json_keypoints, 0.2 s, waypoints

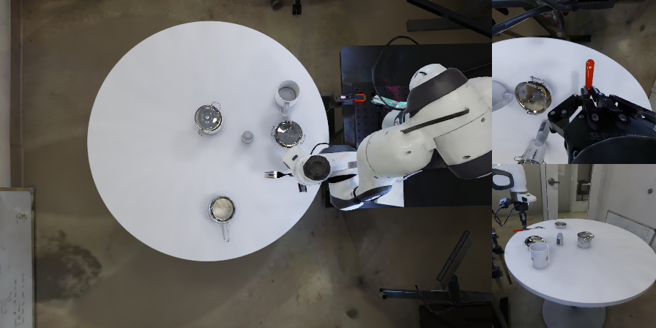R 362 161 69, 0 1 -100, 1 100 1, 14. Camera 548 218 1430, 0 -7 -100, -100 2 0
{"arm": {"points": [361.7, 160.5, 189.2, 361.4, 144.0, 69.1, 361.7, 178.3, 69.3]}}

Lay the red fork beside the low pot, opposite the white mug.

{"arm": {"points": [361.4, 162.4, 165.4, 361.3, 152.1, 45.4, 361.2, 172.3, 45.4]}}
